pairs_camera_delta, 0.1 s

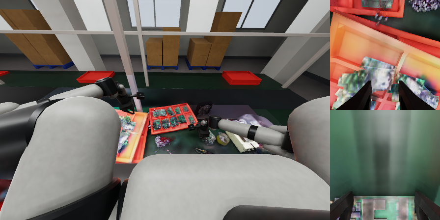R 276 189 730, -1 70 72, 2 -72 70, 65. L -202 8 574, 18 65 74, 27 69 -67, 29. Base. Camera 669, 1 -70 -72

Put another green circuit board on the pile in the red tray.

R: position x=+1 y=-1 z=-1 rotation rx=-0.1 ry=+0.1 rz=+0.0 grip=-8 | L: position x=+0 y=+0 z=+0 rotation rx=+0.1 ry=-0.1 rz=+0.0 grip=+1 | base forward=+0 left=+0 turn_left=+0.0
